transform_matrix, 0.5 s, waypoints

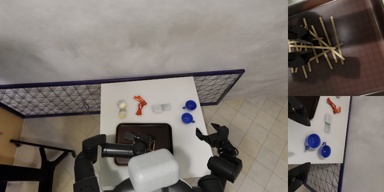R 377 -351 245, 79 19 -59, 24 -97 1, 92. L 296 25 21, 0 0 -100, 92 -38 0, 17. Camera 73 20 1316, 44 -1 -90, -4 -100 -1
right matrix: 0.568 0.239 0.788 0.377 0.145 -0.971 0.190 -0.351 0.810 0.006 -0.586 0.245; gripper: 0.092
left matrix: 0.384 0.923 -0.002 0.296 0.923 -0.384 0.003 0.025 0.002 -0.003 -1.000 0.021; gripper: 0.017

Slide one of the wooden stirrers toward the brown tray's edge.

left matrix: 0.386 0.922 -0.002 0.296 0.922 -0.386 0.004 0.025 0.003 -0.004 -1.000 0.017; gripper: 0.014
